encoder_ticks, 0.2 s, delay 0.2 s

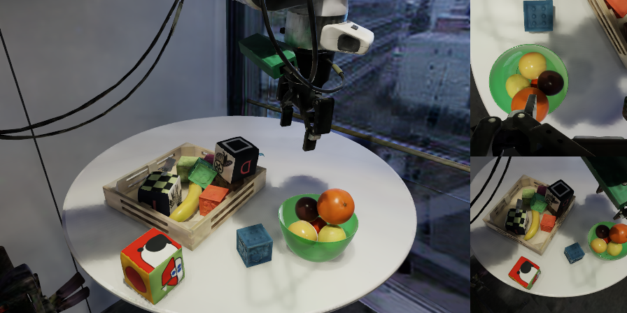R joints -4 25 -16 -92 13 115 3, 649 -177 233, 2 9 -100, 44 90 9, 88. Camera 184 -486 492, 62 62 -48, 71 -70 0
2007,2328,1865,1000,2199,3362,2080,88

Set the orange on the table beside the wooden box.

1996,2493,1818,1149,2227,3367,2058,88
